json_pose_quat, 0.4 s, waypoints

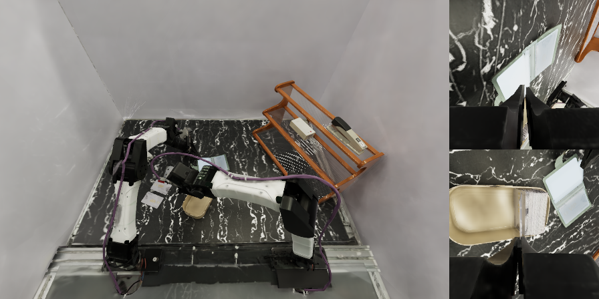R 237 69 130, 49 27 -83, 85 -32 41, 1. L 450 95 43, 9 -76 -64, 9 -64 76, 0. Camera -110 -20 812, 62 -2 -79, -1 -100 1
{"right": {"position": [0.237, 0.069, 0.130], "rotation": [0.044, 0.759, 0.580, 0.292], "gripper": 0.001}, "left": {"position": [0.450, 0.095, 0.043], "rotation": [0.421, 0.905, 0.059, 0.023], "gripper": 0.000}}

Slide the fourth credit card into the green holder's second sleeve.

{"right": {"position": [0.259, 0.062, 0.142], "rotation": [-0.065, 0.811, 0.489, 0.313], "gripper": 0.000}, "left": {"rotation": [0.422, 0.905, 0.059, 0.023]}}
